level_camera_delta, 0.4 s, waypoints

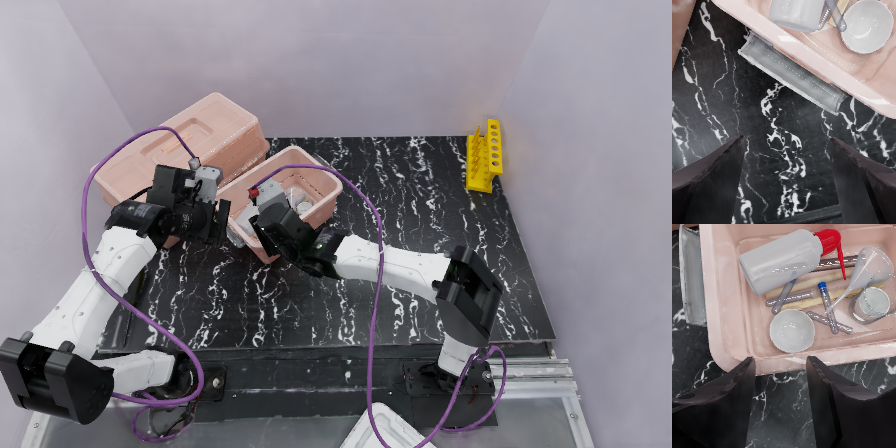R -131 717 444, -48 49 72, 82 -4 58, 39. L -272 710 433, 13 81 57, 97 1 -23, 64. Camera 897, 1 84 54, 100 -2 0

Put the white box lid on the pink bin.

R507485437502463507499 L549482506521525492501
